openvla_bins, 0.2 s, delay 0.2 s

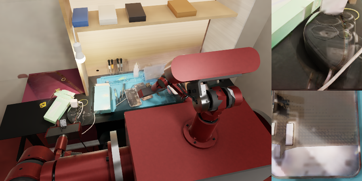R 73 22 1246, -22 22 95, 91 -30 28, 76. L -368 164 1045, -18 -40 90, 98 -16 12, 92. Camera 962, 0 -68 -74

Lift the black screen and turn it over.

128 128 128 130 127 128 245 128 128 128 128 128 128 254
